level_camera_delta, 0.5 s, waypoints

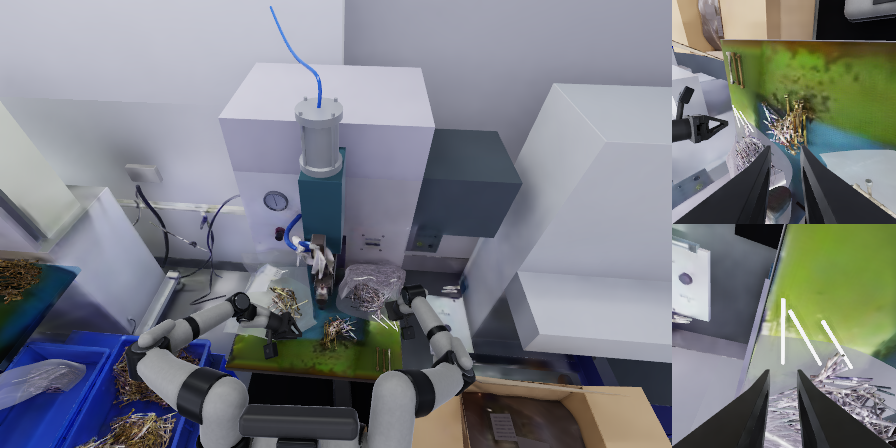R 229 1151 617, -5 97 24, -98 0 -21, 21. L -134 1049 489, 67 74 -6, -74 68 6, 22. Camera 1201, 0 72 69, 100 0 0

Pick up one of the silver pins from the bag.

R498508511501500501501 L500500500500500500499
